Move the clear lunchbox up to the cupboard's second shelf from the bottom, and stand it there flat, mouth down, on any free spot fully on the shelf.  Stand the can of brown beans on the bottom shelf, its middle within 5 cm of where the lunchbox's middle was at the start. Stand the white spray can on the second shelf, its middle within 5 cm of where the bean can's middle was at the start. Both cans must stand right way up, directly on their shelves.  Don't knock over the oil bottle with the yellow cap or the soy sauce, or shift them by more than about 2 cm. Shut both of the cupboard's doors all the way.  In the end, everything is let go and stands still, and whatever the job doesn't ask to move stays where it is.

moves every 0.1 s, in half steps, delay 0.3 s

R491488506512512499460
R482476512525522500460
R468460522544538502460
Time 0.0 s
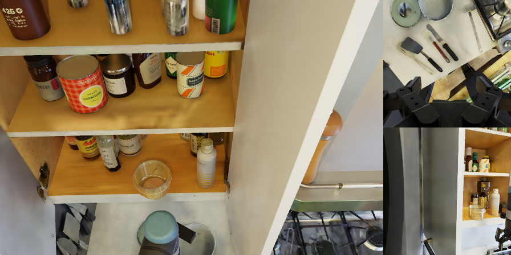C549 R477751331499600500586500448085

R457448527561552504490
R450440532572560508460
R447434535577564511468
R445432538581566513477
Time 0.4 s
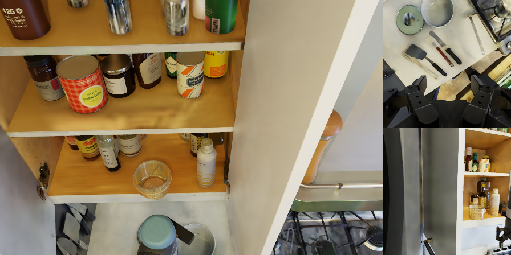C549 R475748332500600509581505442062

R444432540582566517477
R446432542585564521492
R447434544586562523500
R449434545588558526500
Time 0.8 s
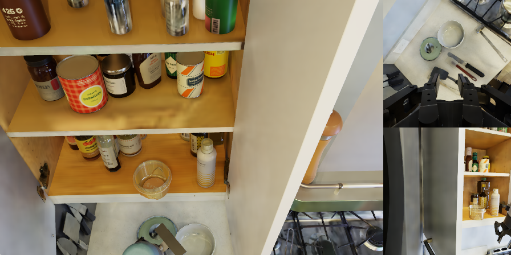C549 R470741336503594535566525429030

R449436545591556528500
R450438547591552530500
R451440547593550529500
R452442548594546531500
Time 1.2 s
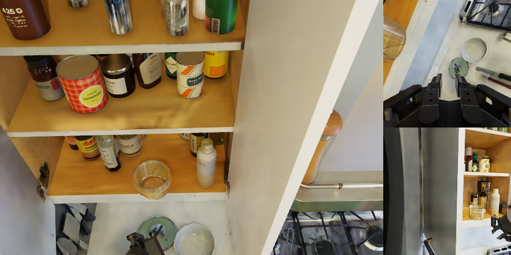C549 R464733342510576564543555428022

R454444548596542531500
R455450546591536530500
R459454543589530528500
R467466535573522524500
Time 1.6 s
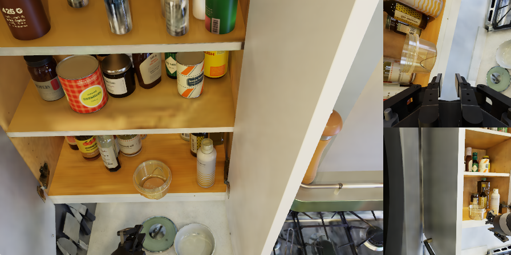C549 R457723350521544587520586452022

R474474529562518520500
R484486518540512513500
R490494511525506509500
R493500506513504503500
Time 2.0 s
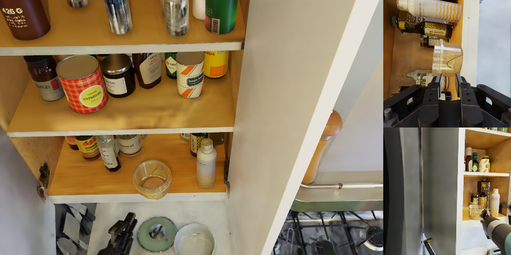C549 R452717356530512595505599486022

R496502501
hold
hold
hold
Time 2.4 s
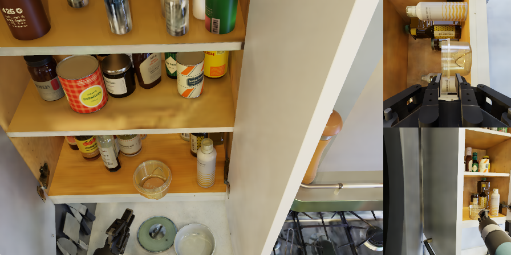C549 R451715358534501594500600499022

hold
hold
hold
hold
